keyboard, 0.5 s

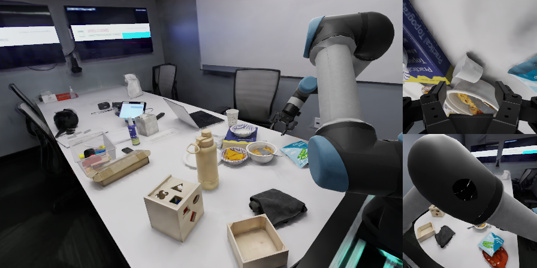R 378 488 1022, -60 76 -25, 71 35 -61, 59. Camera 589, -4 42 91, 100 9 0

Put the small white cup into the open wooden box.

> a16 r3 w2 i14 q22 j1
